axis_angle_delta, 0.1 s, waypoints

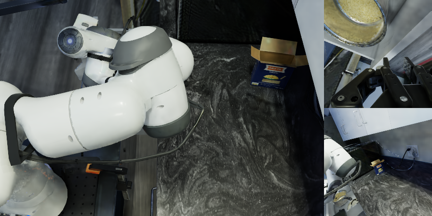R 67 569 8, -4 64 -77, -90 -35 -24, 30. Camera 320 -312 981, 0 54 -84, 100 -1 0

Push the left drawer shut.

position: -7.5 -4.8 -4.8; rotation: -0.42 -0.31 -0.85 26.2; gripper: 3.0
